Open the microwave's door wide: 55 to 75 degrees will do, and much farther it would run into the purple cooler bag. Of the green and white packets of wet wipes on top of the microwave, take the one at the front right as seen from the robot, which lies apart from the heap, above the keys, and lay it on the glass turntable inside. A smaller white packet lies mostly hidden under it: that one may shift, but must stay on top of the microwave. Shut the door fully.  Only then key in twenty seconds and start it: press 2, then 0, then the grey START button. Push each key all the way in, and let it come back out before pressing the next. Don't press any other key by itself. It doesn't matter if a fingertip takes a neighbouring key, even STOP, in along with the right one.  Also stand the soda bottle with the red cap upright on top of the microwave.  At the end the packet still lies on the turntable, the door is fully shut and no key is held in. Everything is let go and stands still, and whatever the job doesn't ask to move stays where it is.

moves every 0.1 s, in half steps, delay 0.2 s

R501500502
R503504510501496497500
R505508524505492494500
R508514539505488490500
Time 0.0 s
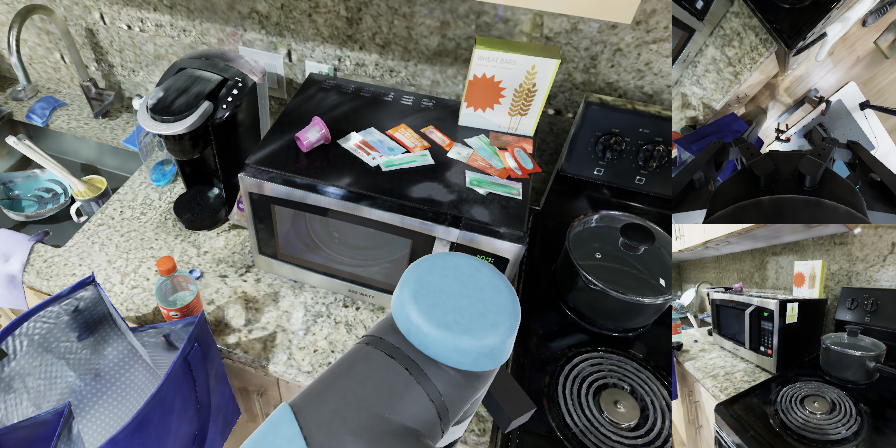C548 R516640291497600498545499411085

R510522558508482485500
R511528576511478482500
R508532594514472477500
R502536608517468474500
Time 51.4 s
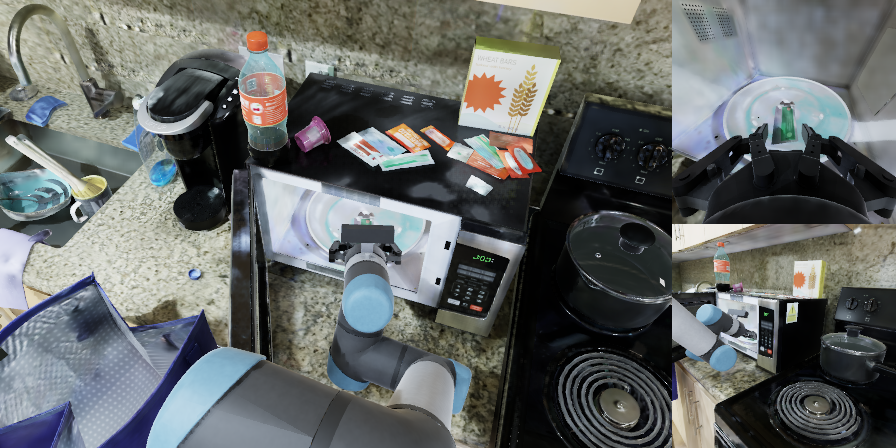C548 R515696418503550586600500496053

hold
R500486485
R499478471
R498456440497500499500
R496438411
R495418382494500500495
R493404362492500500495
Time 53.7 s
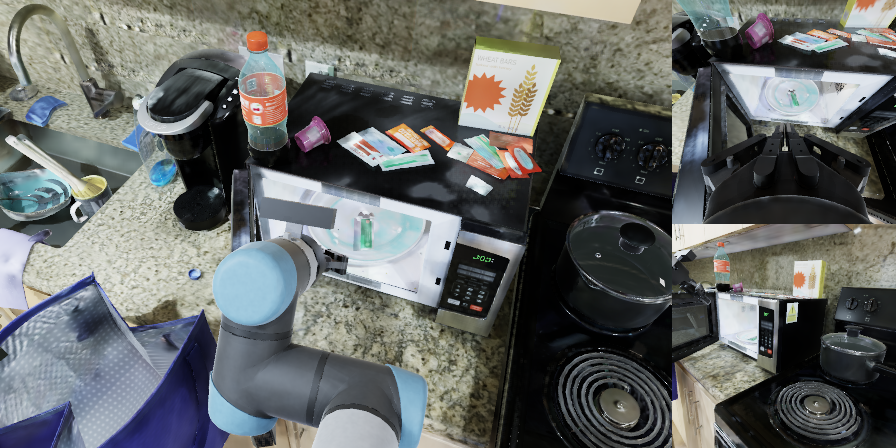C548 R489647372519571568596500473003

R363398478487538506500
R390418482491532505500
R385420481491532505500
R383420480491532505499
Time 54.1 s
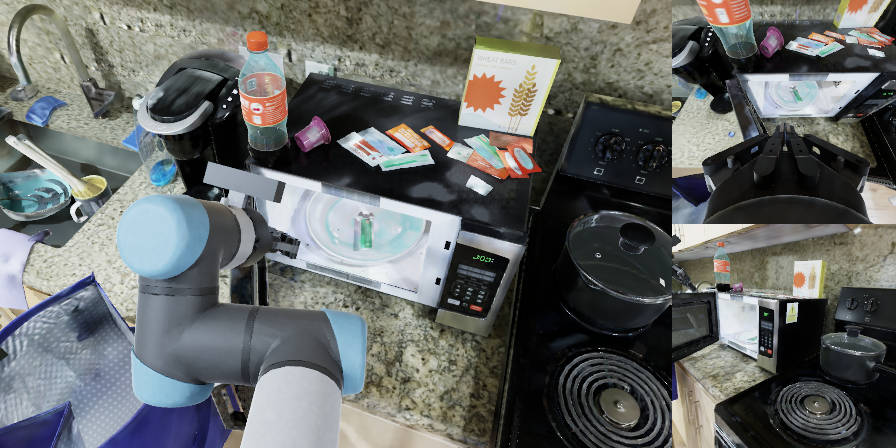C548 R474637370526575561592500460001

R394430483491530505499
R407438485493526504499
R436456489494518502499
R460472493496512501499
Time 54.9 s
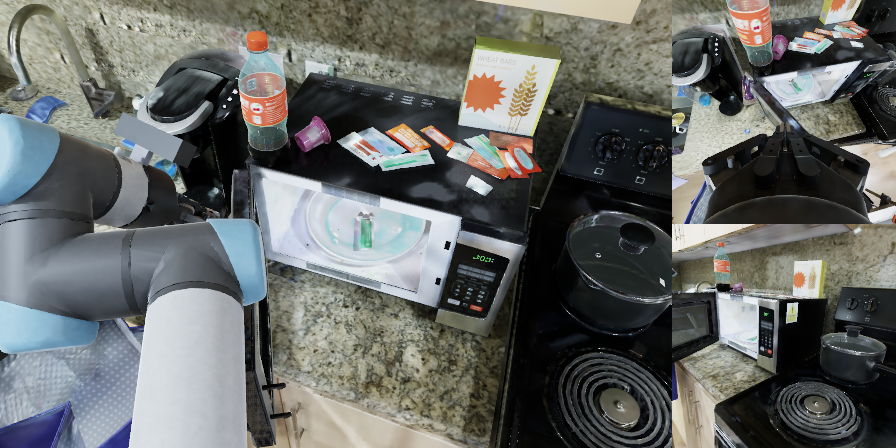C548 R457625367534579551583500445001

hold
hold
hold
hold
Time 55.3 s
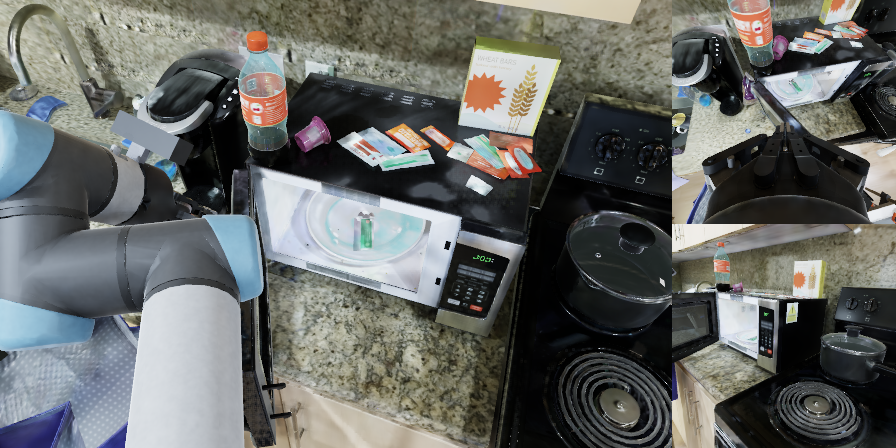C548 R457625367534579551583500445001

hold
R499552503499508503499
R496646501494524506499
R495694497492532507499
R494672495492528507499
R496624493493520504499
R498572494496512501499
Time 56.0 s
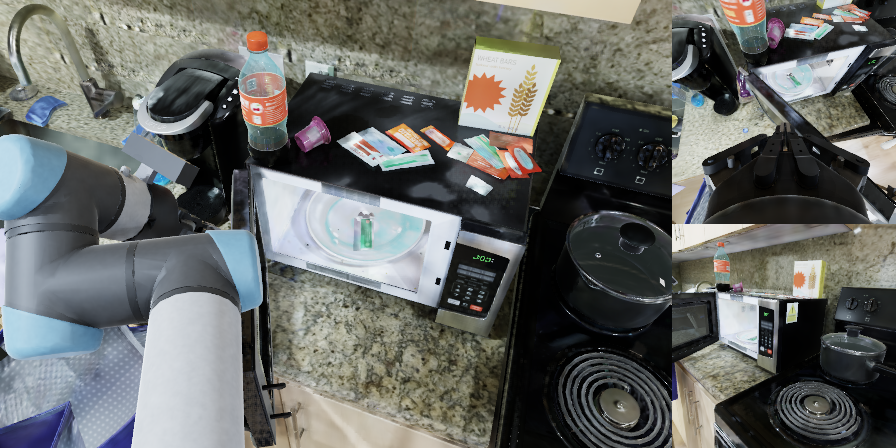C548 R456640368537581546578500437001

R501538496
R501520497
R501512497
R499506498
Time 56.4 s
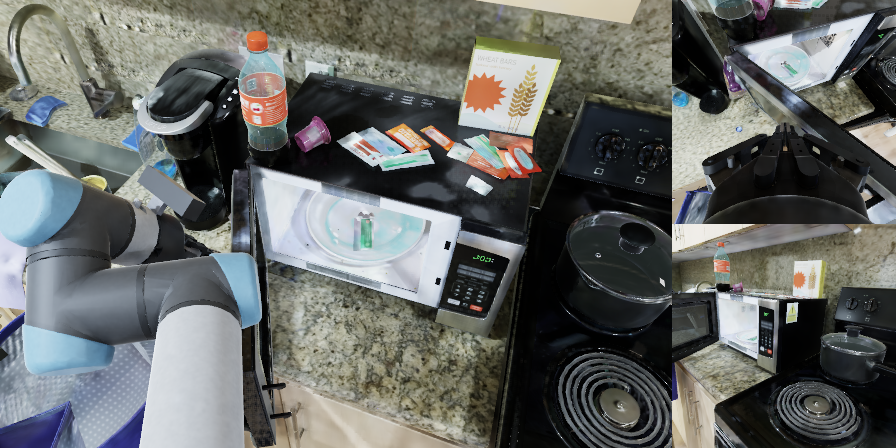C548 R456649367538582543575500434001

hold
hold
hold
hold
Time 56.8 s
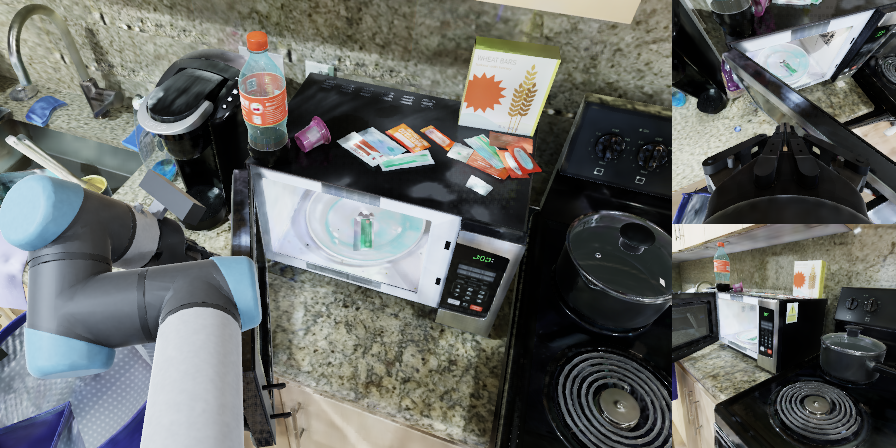C548 R456650367539582543574500433001

R511498503
R522498504
R533498504500498500499
R540496502
R546496500501494502499
R548494500501494502499
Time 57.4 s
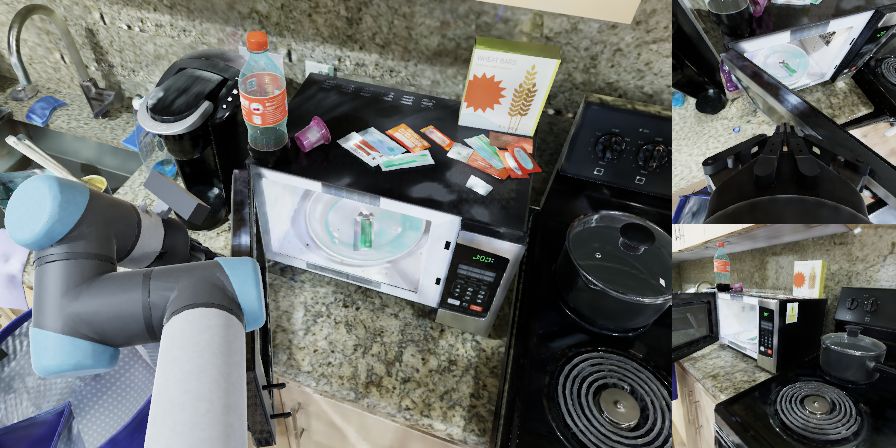C548 R458650367538582542575499434001

R551494501501492502499
R551494501500492500499
R549494504502492499499
R550492505502492499499
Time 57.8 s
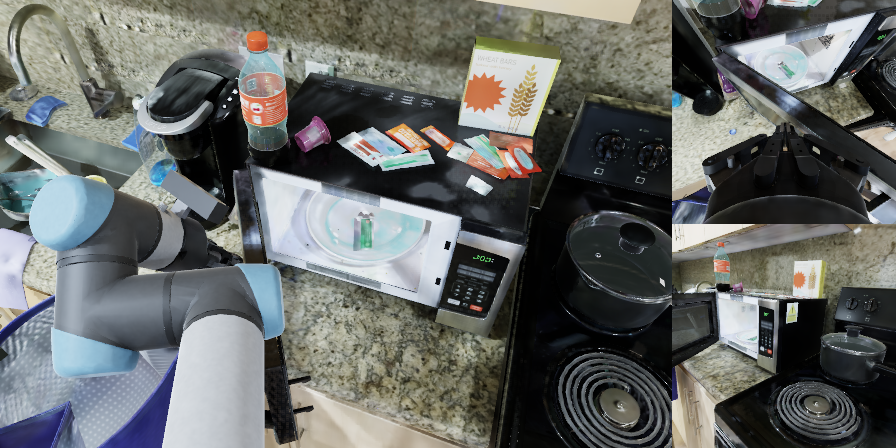C548 R464650368537582543577500436001

R550492505502492499499
R550492507502492499499
R549492508500492500499
R549494510500492500499
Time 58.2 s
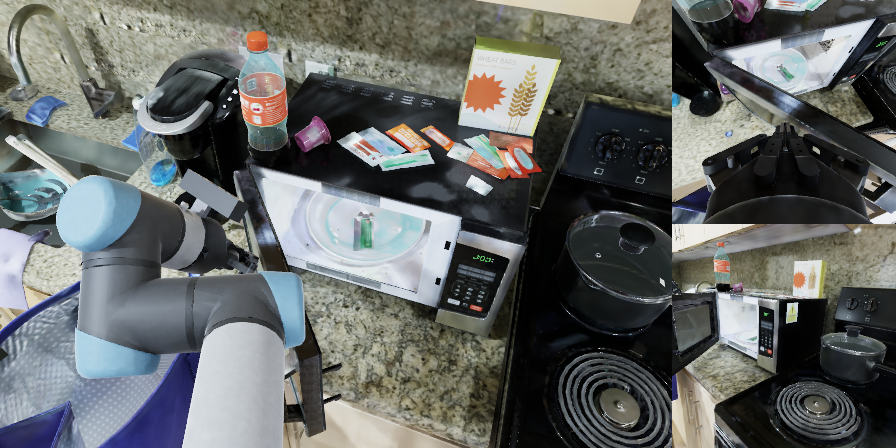C548 R469650368536582545579500438001

R548494512500492500499
R548494512502492499499
R548492514503492501499
R547492515503492501499
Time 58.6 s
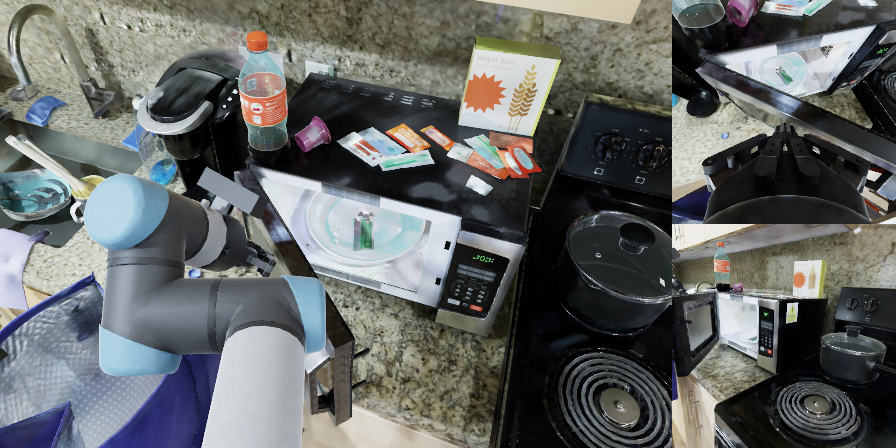C548 R475650370534582546581499441001

R547492517503492501499
R545492517502492499499
R546494519500492500499
R544494522500492500499
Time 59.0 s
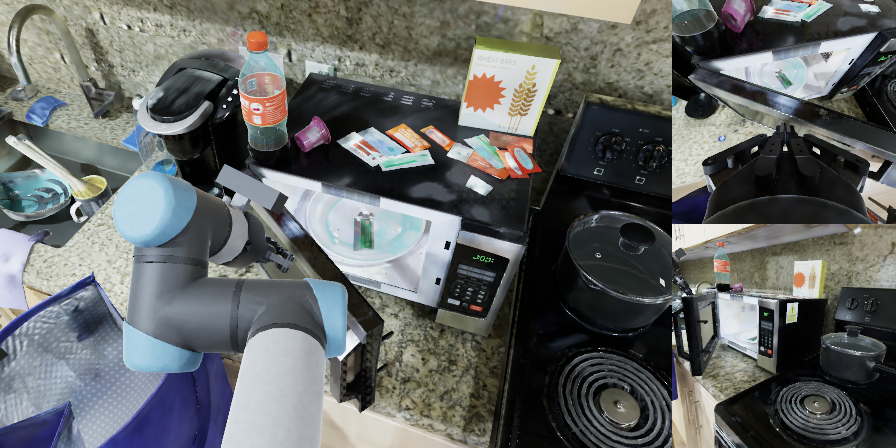C548 R480650372532582547583500444001

R545496524500492500499
R544496526500492500499
R542496527502492499499
R542496529502492499499
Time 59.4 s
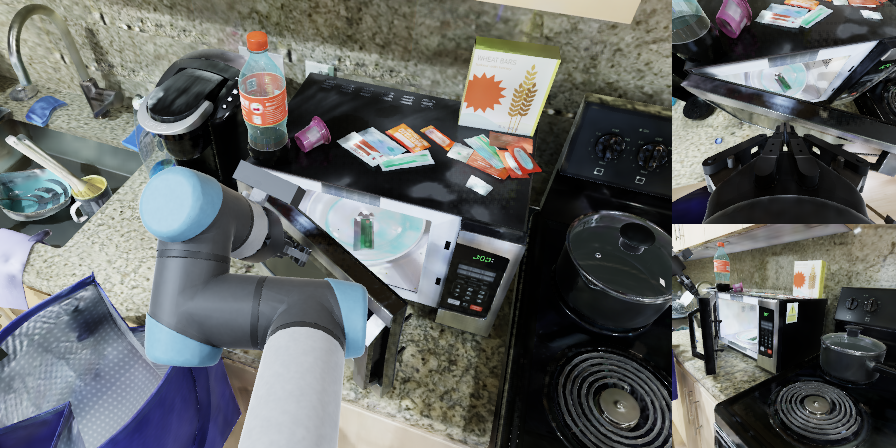C548 R485650374531582548585500447001

R541494531502492499499
R541494531500492500499
R540494534500492500499
R538494534500494500499
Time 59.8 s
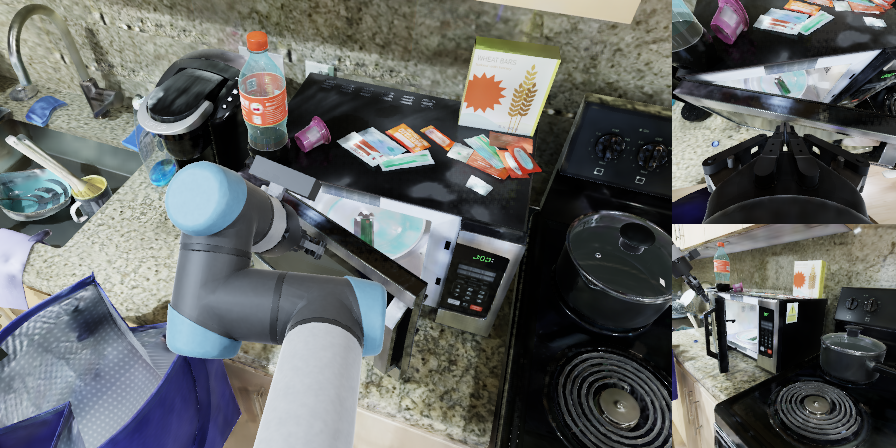C548 R490650377529582549586500449001

R538496534500494500499
R537496537502492499499
R535496537502492499499
R535496539502492499499
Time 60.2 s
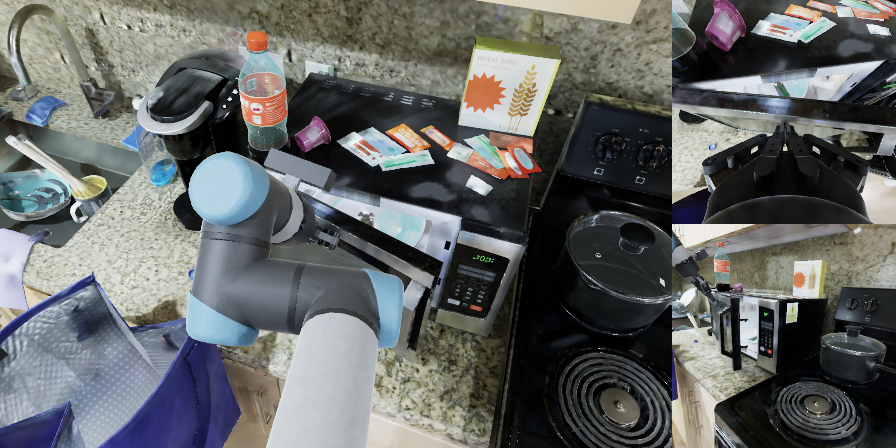C548 R494650381528582550588500452001

R530496537502492499499
R527494533500494500499
R523494528
R520494525500496500499
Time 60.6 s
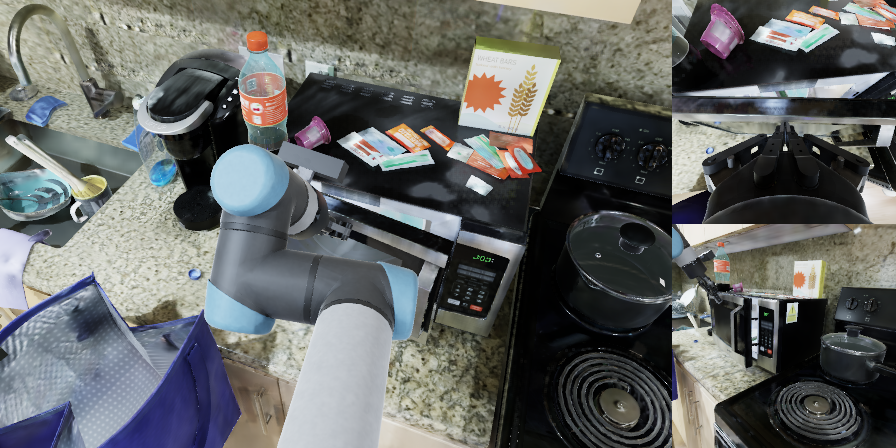C548 R497650385526582551589500455001

R517494520
R515494516
R512496511
R509496508
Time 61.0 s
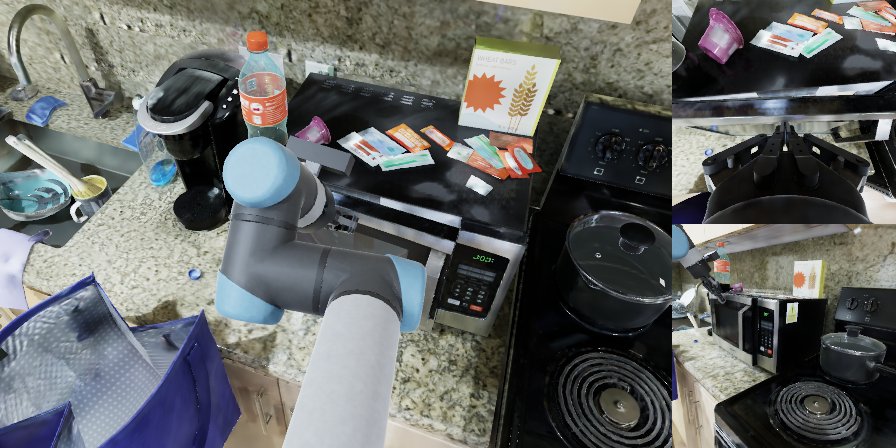C548 R499650388525582551590500456001

R504480480508496498499
R501464456511492496499
R498440419521486493499
R495420389526482490499
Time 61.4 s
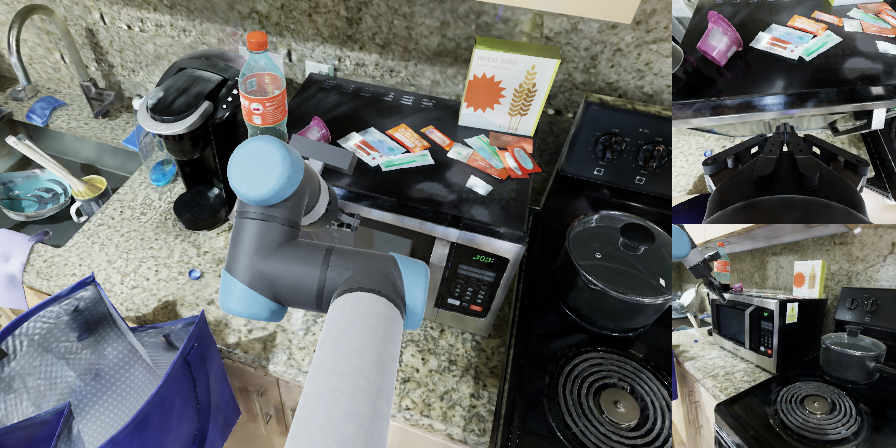C548 R500649387525582552590500457001

R493408370530478489499
R492402360532476488499
R493414377528480489499
R493428395524484490499
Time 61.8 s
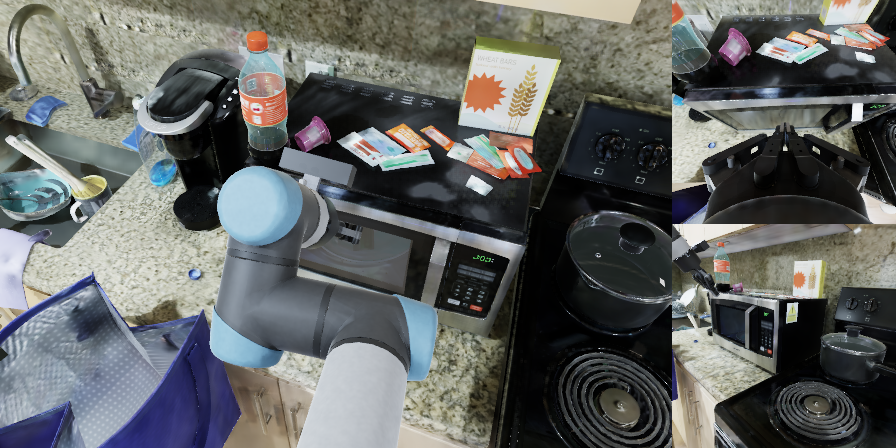C548 R499640374523575562593500464001

R495450428517488493499
R497466455511494496499
R499480475506496498499
R500486487
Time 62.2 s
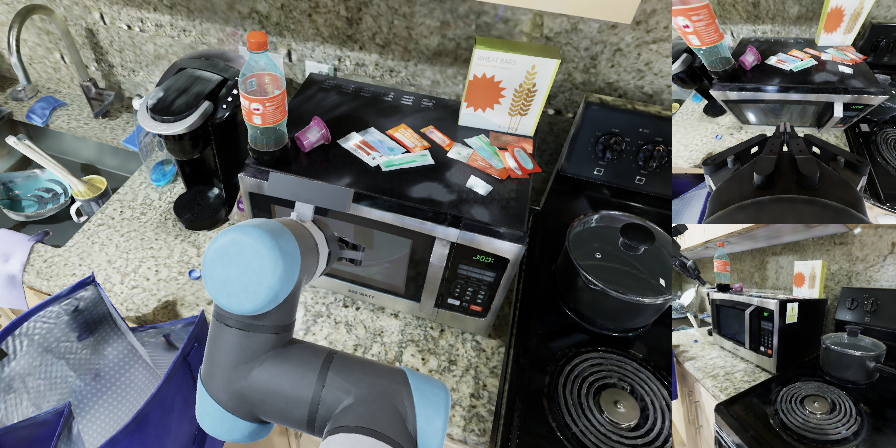C548 R498633363521568570596500471001

R502490493
R503492495
R501496497
hold
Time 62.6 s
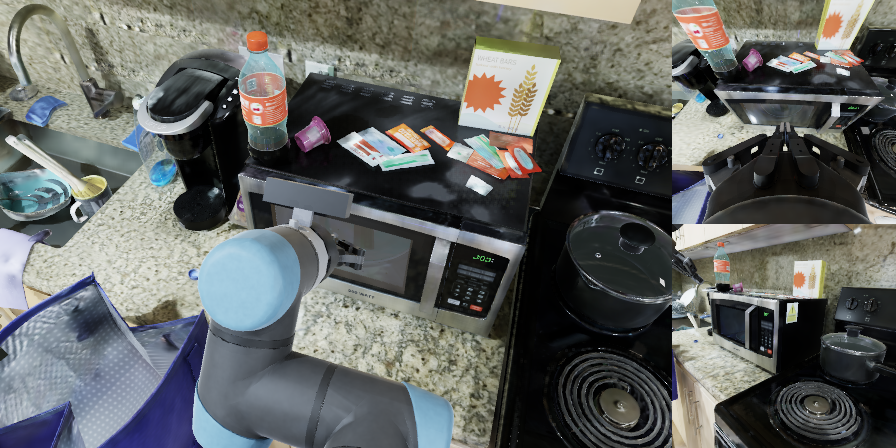C548 R498631362521567571596500471001

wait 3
R508508504
R531528513502500499499
R567558525506502500499
R607594534510502499499
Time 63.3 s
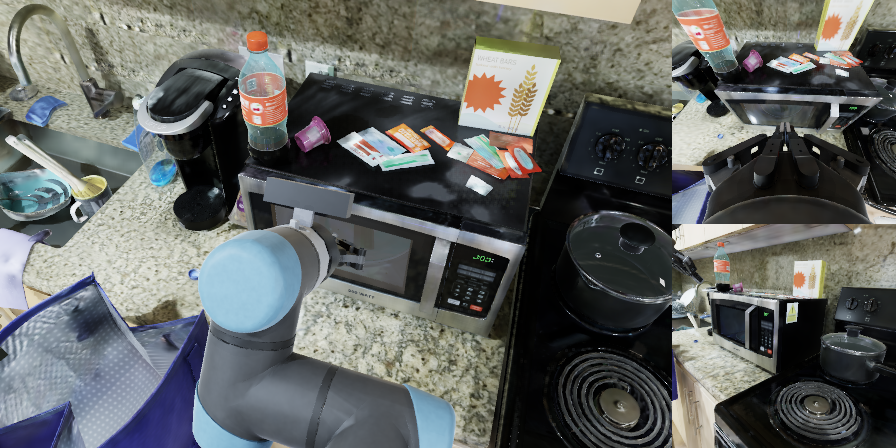C548 R498631361521567571596500471001

R645628535513504500499
R675654525516504499499
R697670506518506497499
R654634496516504497499
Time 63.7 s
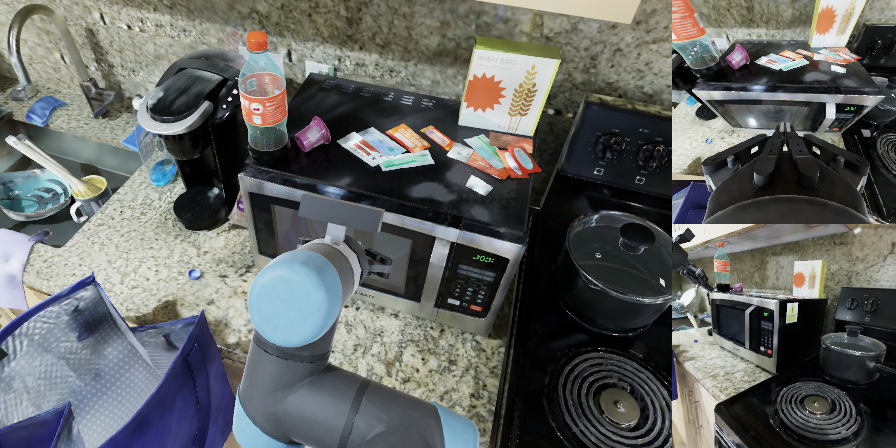C548 R512643365522564574596501470001

R656634477515504495499
R648630458517504493499
R648632444517504493499
R636624433516504491499
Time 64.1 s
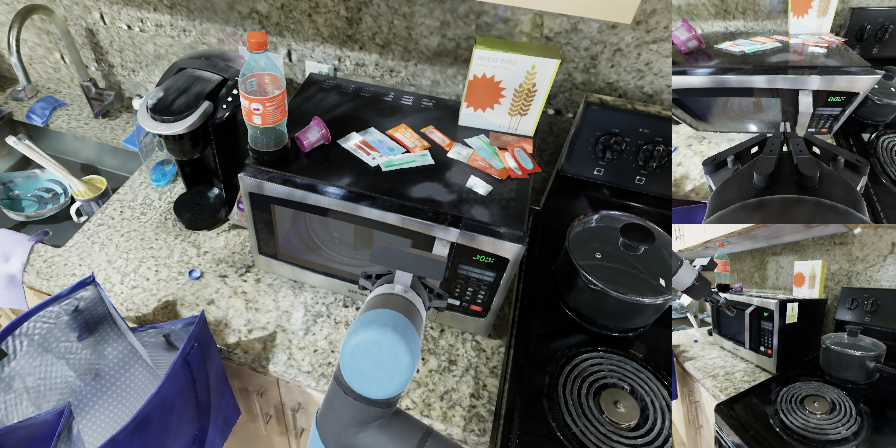C548 R532660365524558578595502469001

R613606431514504491499
R583578443512504492499
R553550461508502493499
R530530476505502496499
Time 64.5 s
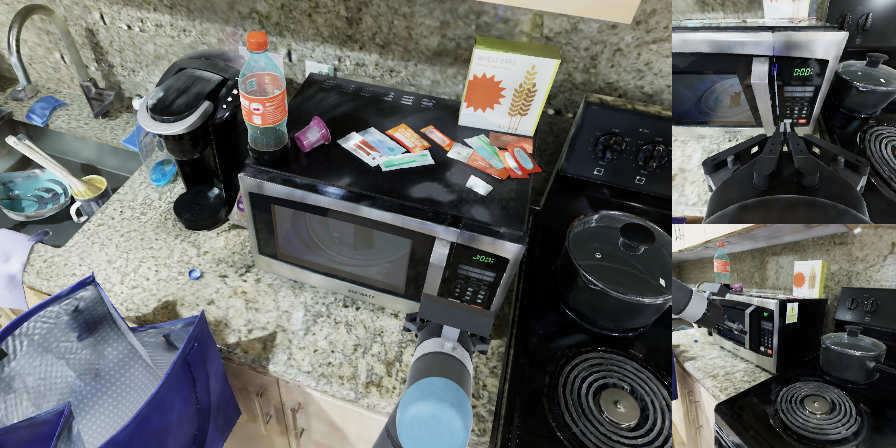C548 R548674357528552581594501467001

R515516489
R507510496
R504506499
R502504499
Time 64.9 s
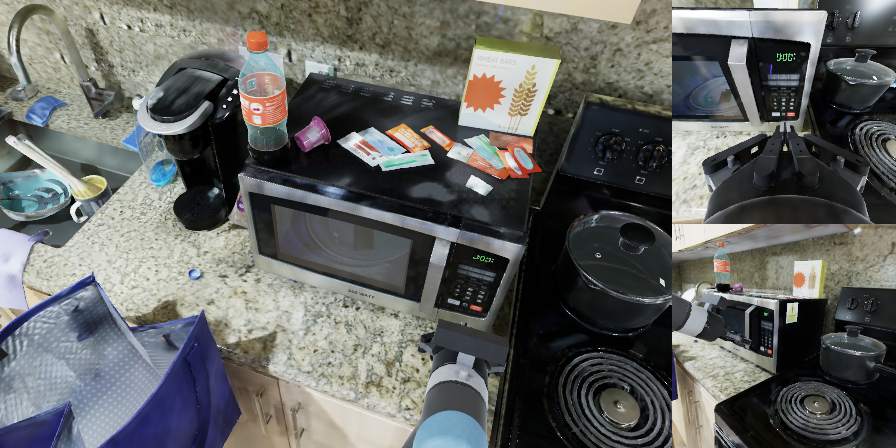C548 R551677354529550582594500466001

hold
hold
hold
hold
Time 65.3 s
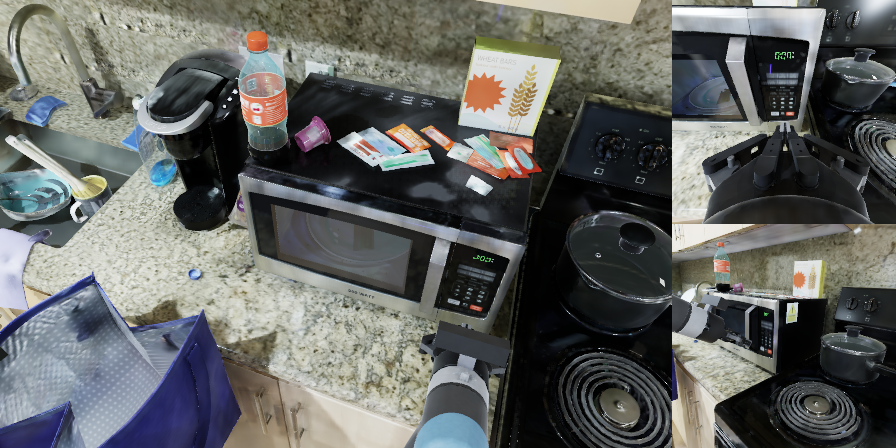C548 R552678354529550582594500466001

hold
R510502532
R528508596
R535512627
R531510614
R520508584
R511504549
R504502526
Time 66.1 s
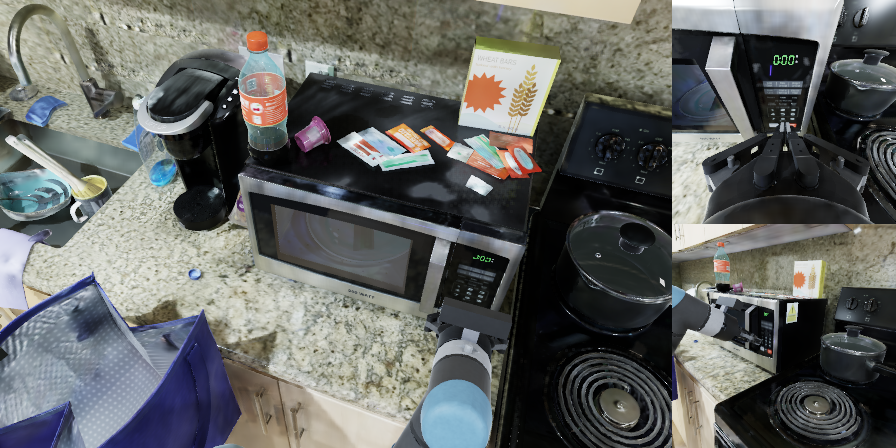C548 R556679367529550582594500466001

R502500512
R500500506
hold
hold
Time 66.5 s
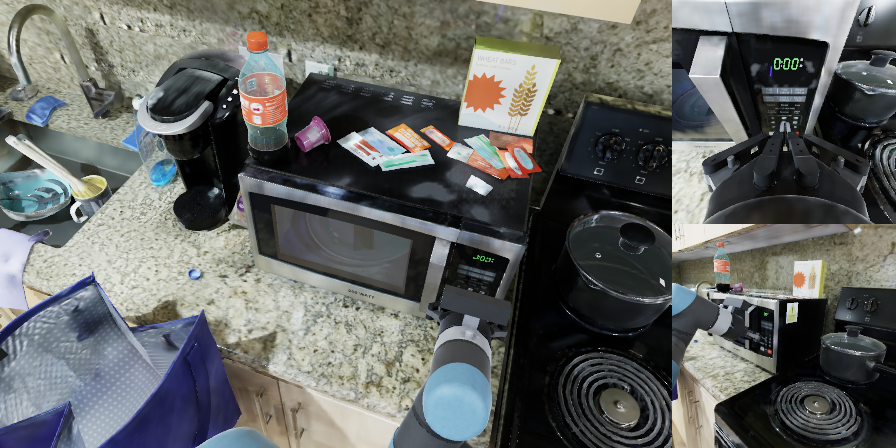C548 R556679370529550582594500466001

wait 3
R501500502
R501500504
R501500504
R501500504
hold
R501500504
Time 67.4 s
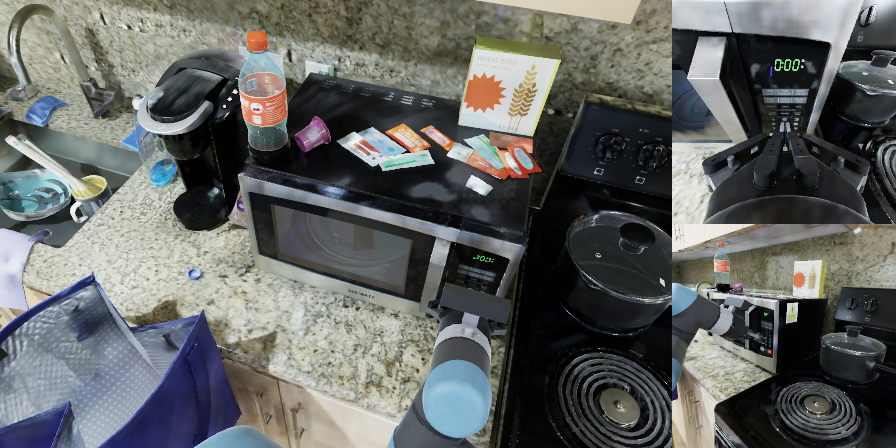C548 R556679371529550582594500466001

hold
hold
R501500504
hold
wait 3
